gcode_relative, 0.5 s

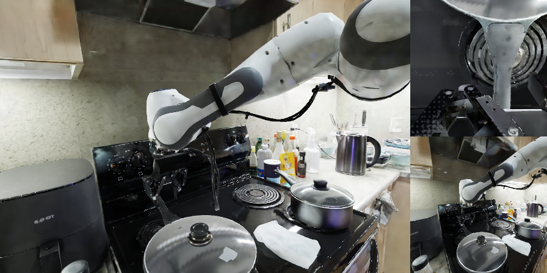R 714 216 110, 15 -1 -99, 0 100 -1, 62. Camera 146 448 409, 81 -56 -17, -58 -81 -6

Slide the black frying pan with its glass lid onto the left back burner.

G91 G1 X5.3 Y1.0 Z-23.8 A0.0 B-1.5 C-0.4 S61.2
